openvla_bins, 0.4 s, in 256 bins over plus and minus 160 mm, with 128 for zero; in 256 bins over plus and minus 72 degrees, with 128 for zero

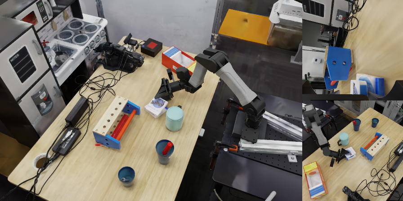R 36 -6 1466, -95 30 10, 22 38 90, 51. Camera 1178, -1 -64 -77

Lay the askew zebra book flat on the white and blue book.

132 117 122 131 126 127 170
